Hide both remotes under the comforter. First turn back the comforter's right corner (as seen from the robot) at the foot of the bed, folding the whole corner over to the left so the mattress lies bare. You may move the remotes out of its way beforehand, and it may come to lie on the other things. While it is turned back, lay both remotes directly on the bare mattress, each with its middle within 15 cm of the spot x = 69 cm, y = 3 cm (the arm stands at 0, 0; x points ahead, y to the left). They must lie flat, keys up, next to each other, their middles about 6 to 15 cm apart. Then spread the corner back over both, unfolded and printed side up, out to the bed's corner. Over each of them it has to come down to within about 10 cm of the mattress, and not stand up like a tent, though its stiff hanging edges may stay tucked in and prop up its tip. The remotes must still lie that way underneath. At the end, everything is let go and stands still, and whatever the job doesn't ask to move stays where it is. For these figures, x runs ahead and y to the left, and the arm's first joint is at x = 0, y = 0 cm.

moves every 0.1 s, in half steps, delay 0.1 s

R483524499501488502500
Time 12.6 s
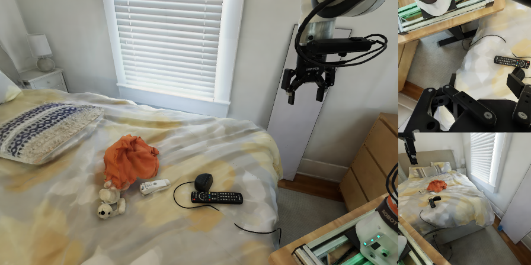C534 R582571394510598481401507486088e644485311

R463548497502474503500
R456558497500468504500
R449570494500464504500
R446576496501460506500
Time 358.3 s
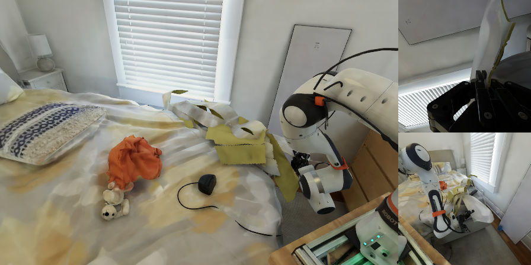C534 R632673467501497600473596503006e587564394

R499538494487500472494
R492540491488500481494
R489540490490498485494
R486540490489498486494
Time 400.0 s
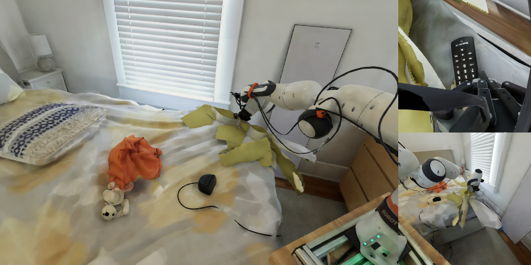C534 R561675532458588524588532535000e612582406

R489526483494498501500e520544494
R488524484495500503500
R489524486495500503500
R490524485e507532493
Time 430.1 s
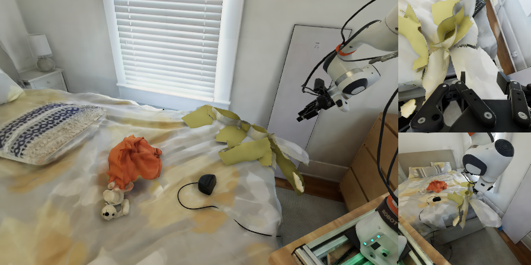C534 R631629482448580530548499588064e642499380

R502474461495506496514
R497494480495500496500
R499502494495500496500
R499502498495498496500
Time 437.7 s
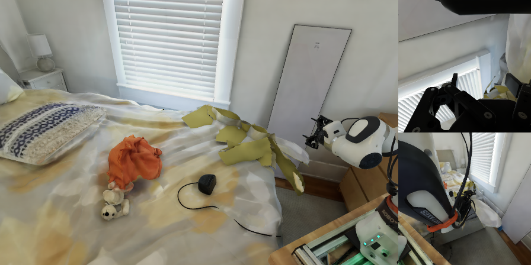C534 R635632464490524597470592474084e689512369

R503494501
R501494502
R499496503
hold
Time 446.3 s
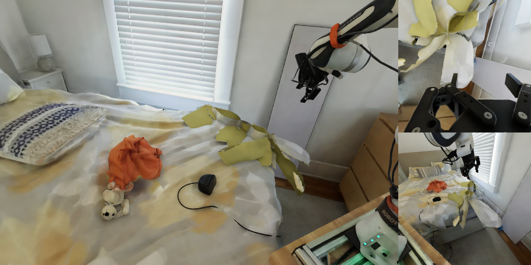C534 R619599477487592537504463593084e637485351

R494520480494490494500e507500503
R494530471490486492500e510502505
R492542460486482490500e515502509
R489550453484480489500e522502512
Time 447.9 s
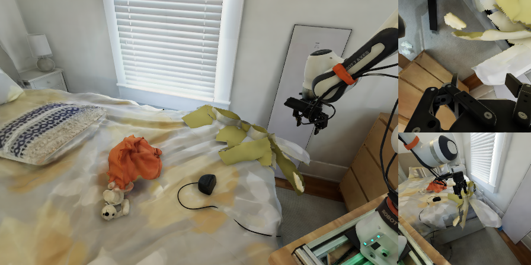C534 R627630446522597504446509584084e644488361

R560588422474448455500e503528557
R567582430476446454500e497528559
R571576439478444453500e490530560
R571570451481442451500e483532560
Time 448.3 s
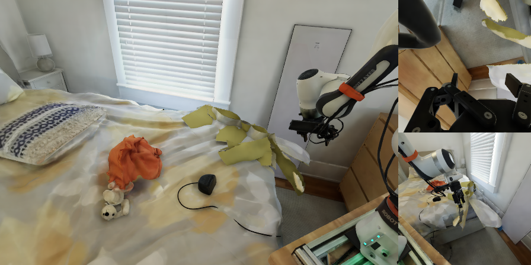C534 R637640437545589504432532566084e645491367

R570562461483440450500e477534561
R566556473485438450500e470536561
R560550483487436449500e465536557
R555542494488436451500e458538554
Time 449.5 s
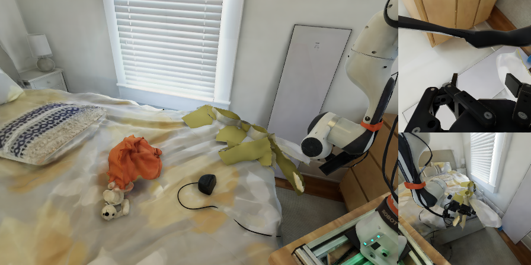C534 R657649447563545563441581501084e630503385

R469520515499442472500e440534521
R464520511499444475500e441534518
R463520504498448478500e443532514
R462522500496452479500e446530512
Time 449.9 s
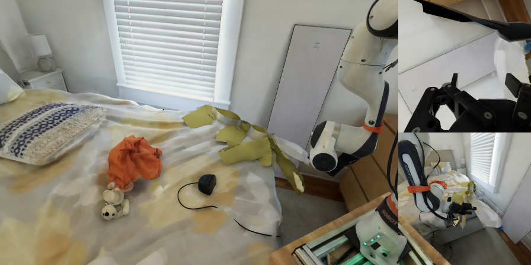C534 R651650453547536581452587489084e623507387

R466520495497456480500e450528510
R469520491497462483500e453526508
R474520485498466485500e457524506
R481520481496472486500e463522504
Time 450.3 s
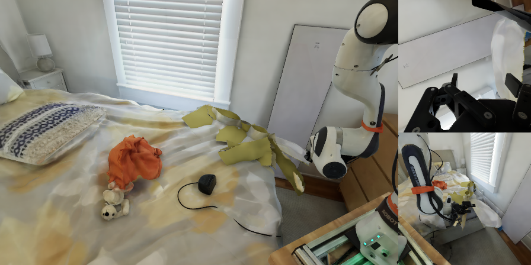C534 R644650457531532590460590482084e618509388

R489520479494478487500e469518503
R498520478494484487500e476514503
R505518478494490490500e480512503
R510516478494494490500
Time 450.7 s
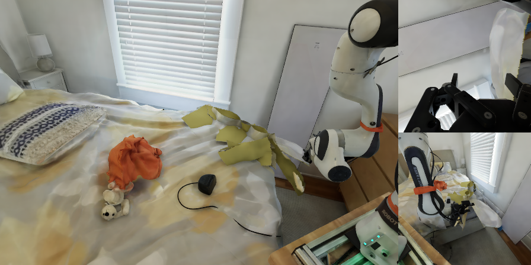C534 R640650457522531592464591479084e615511388

R511516476495496492500
R513516475495496492500
R513516475495496492500
R512514478495496492500
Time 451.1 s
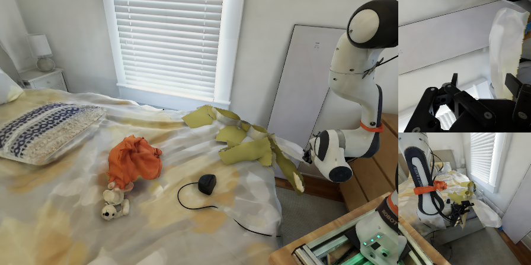C534 R640651456522531593465591478084e614511388

R508510486497498495500
R503506493
hold
hold
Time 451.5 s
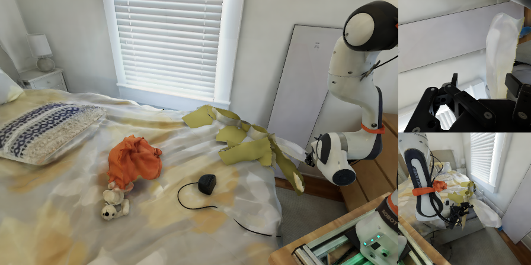C534 R642652454521532592468591476084e613512389

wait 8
R502526511506498501500
R503556517512494504500
R504558514509494504500
R503586512510492508500e452614556
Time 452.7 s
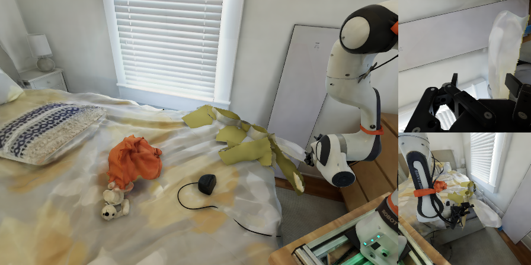C534 R642653456520528594468592479084e612516390

R502600515513492509500e446638557
R499610522516490511500
R500620523518488510500
R500620523518490510500
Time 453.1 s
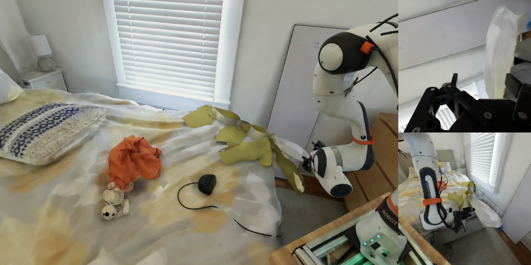C534 R643663458516522596466593484084e607531398

R501614521515490509500e454666524
R502590515511494507500e456630509
R502574515509496506500
R502556515509496504500
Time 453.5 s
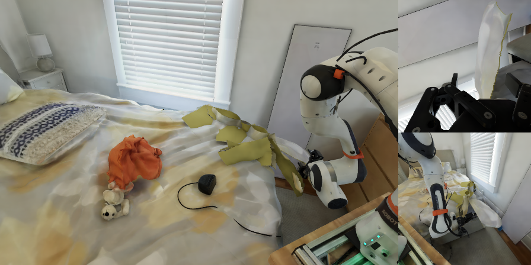C534 R643677461510516598464593488084e602550402

R504546514508498502500e468576490
R507534507e467560485
R508532505
R504530502
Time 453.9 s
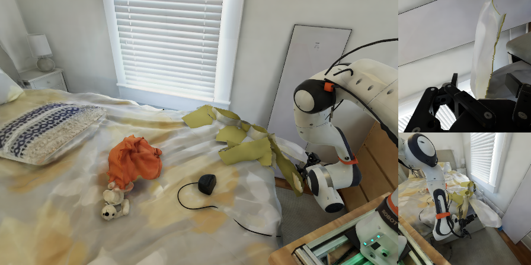C534 R643682464508513599464593491084e600559402

R506532501502500503500
R510532501e477548486
R513532501504502502500e476550484
R510532501
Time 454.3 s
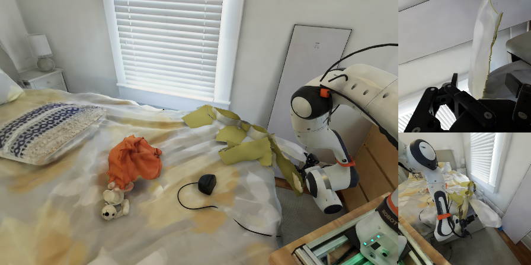C534 R642684466507512599464593492084e598563401

R506530499
R507526496
R510520494
R512516493
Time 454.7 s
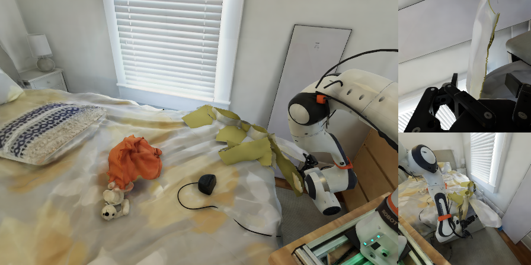C534 R642686467506510599464593493084e596567400

R511514491
R511512491
R508512490
R503510493
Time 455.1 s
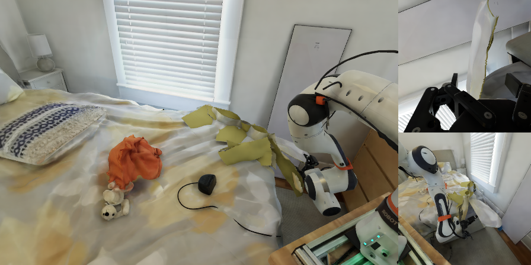C534 R643687466507510599464593493084e596568400

R501506497
hold
hold
hold
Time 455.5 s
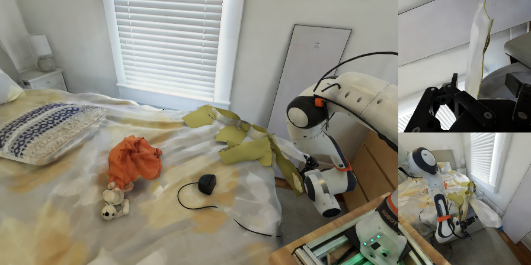C534 R643688465507511599463593493084e595569399

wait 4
R502498515503496498500
R502498529508494497500
R501498544511490495500
R500500549513488494500
R499504548515486493500
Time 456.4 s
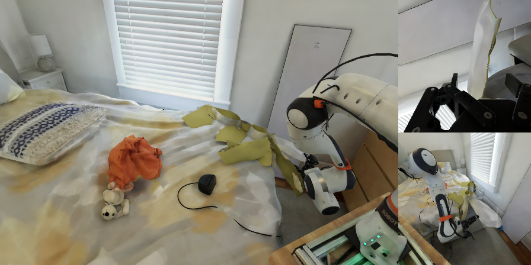C534 R644687470507507599464593495084e596570400

R495506541513486494500
R492506533512486493500
R492508521508488495500e506534499
R493506519507488496500
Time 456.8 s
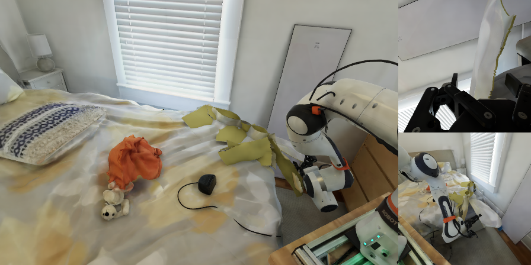C534 R645687476504502600466594500084e596575400

R492504517507488496500
R490502518507488496500
R490502518507488496500
R490504518507488496500
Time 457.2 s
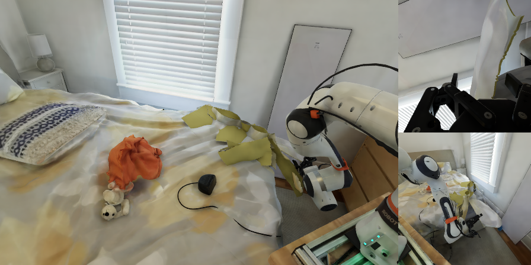C534 R646687479502499600467594502084e597578399

R489504512507490496500
R489506505504490495460
R491506501502492496460
R492504498502492496460
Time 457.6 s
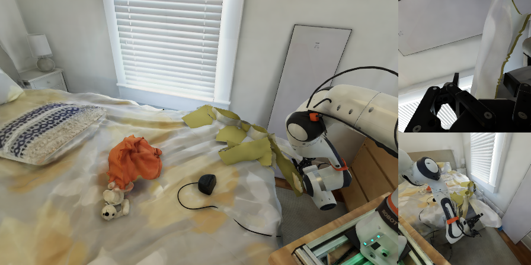C534 R645687481500497600468595503074e597580399

R492502498502492496460
R492502498502492496460
R494502499501494497460
R497502499501496497462
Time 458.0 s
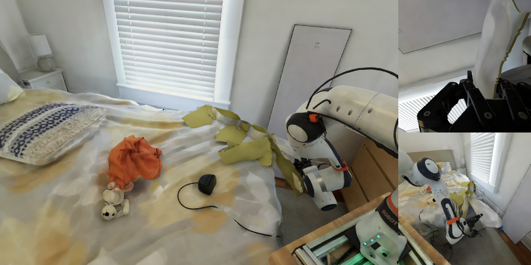C534 R644687481498496600468595503032e597580399

R500500500501500497472
R501500502500502500483
R503500501500502500491
R502502499499502498493
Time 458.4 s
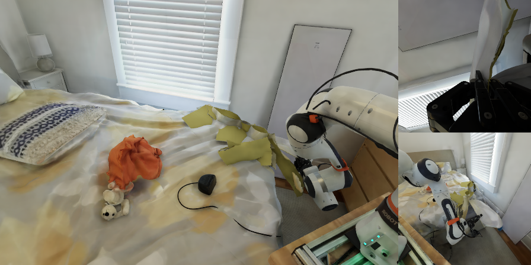C534 R644687481496496600469595503007e598581399

R501502497499502498493
R501502497499502498493
hold
hold
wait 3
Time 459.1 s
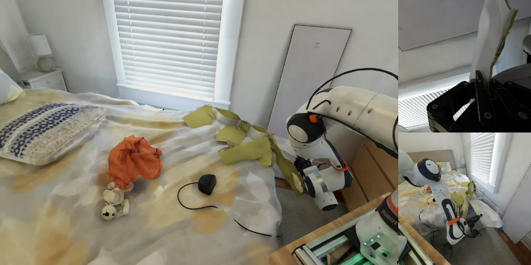C534 R644687481496496600469595503007e598581399

hold
hold
hold
hold
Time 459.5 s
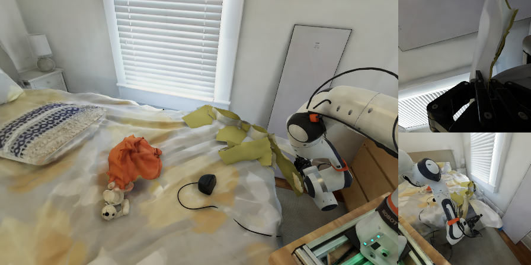C534 R644687481497496600469595503007e598580400

R502480499500500504493
R502462499501500506493
R503442501502500511493
R503428501503500512493
R505416504505498516493
R505410508504496518493
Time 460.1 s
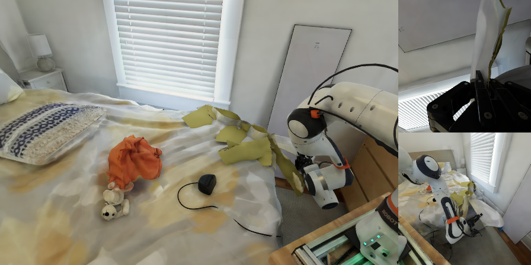C534 R645683481498496600469595503006e598577400

R511410517506494520493e476448492
R515408524506494520493e476452489
R508426521506494517493
R502446515503494517493
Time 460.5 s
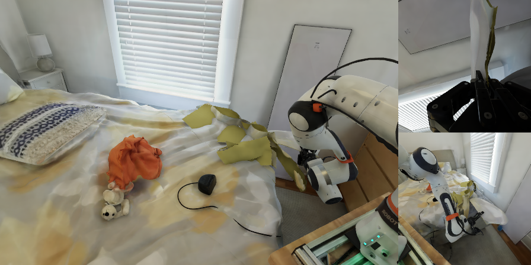C534 R647674482499494600466594505006e597571401

R499462510502494515493
R496468509502494515493
R496470509502496515493
R496470509502496515493
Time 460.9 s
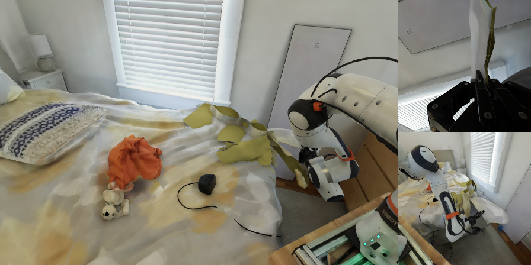C534 R648672483498494600466594505006e596569400

R495472508502496515493
R496478505503496512493
R495488503501498509493
R497496502
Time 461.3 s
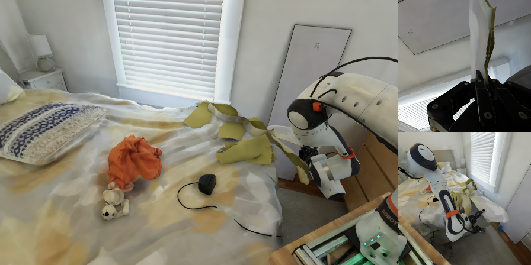C534 R648669484497493600461592505006e595568399

hold
hold
hold
hold
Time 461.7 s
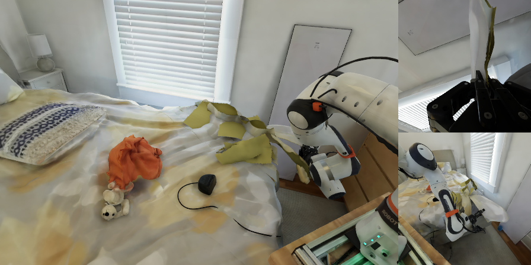C534 R647668484497493600459591505006e595568399

hold
hold
hold
hold
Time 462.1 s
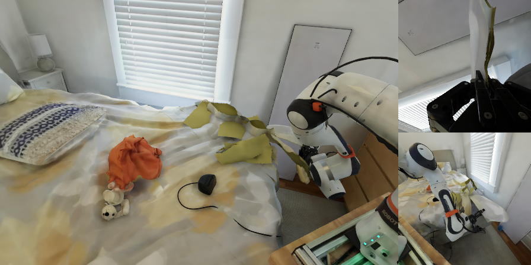C534 R647668484497493600459591505007e595568399

hold
R508494509511500498493
R513488518520500497493
R519482523527502495493
R524480527533502493493
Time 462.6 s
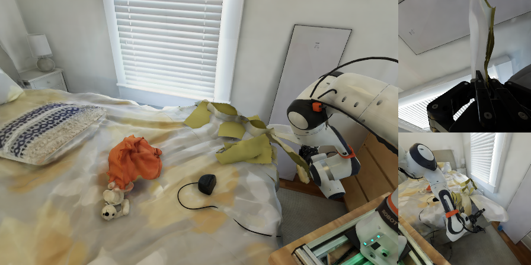C534 R648667484497490599459591507007e595569399

R522488519527502495493
R516496511518502496493
R512500504511502495493
R509500499510502496493
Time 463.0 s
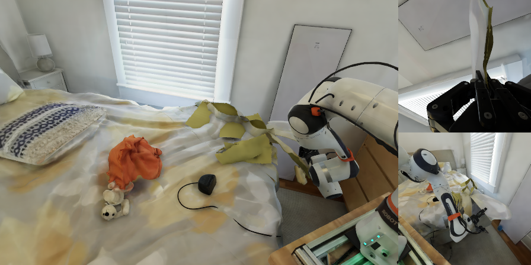C534 R649665488496482598460590515007e598573401

R509498499510502496493
R508496497510502496493
R508500497508502497493
R507502496
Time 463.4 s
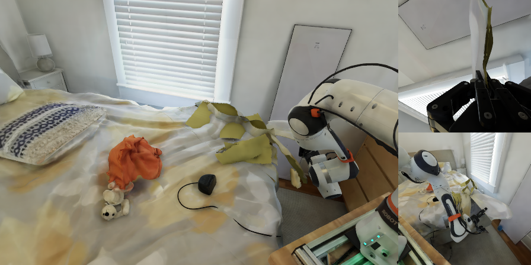C534 R650665488496479598461590518007e598574401

R507504496
R506502494
R506500494
R506498494
